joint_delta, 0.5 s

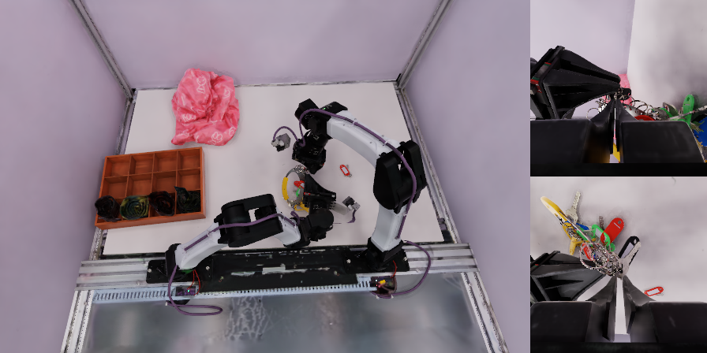R joints 29 108 89 -69 -15 -47, 288 -125 98, -9 24 -97, 97 -21 -14, 10. L joints -78 135 68 65 -67 84, 260 -116 90, 98 -20 -2, -3 -7 -100, 2. Camera -177 47 947, 47 -2 -89, -5 -100 0

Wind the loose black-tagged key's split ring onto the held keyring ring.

R458423405591418486500 L499499498503496500498
